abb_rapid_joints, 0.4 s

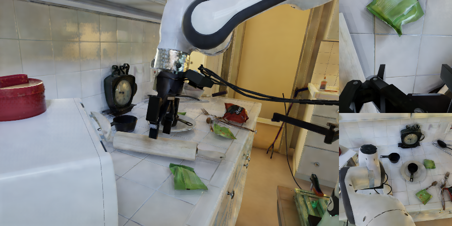R joints 12 -6 -2 -126 13 124 7, 518 128 119, 4 21 -98, 5 98 21, 80. Camera 323 639 360, 30 -90 -31, -94 -34 6
MoveAbsJ [11.9,-5.7,-2.4,-125.9,13.3,124.2,6.8], vmax, fine, tool0;
g_MoveTo 80.4;

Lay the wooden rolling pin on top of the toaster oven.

MoveAbsJ [9.8,1.6,-4.5,-119.0,5.7,121.8,-0.2], vmax, fine, tool0;
g_MoveTo 80.0;
